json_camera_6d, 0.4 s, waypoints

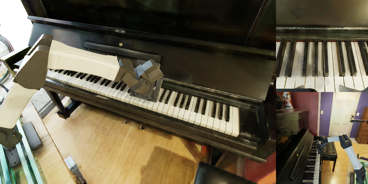R 41 30 714, 32 10 94, 91 24 -34, 74. Camera 556, -5 -71 -71
{"arm": {"position": [0.041, 0.030, 0.714], "rotation": [0.259, -0.966, 0.017, 0.910, 0.238, -0.339], "gripper": 0.074}}

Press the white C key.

{"arm": {"position": [0.039, 0.032, 0.714], "rotation": [0.268, -0.963, 0.025, 0.910, 0.244, -0.336], "gripper": 0.074}}
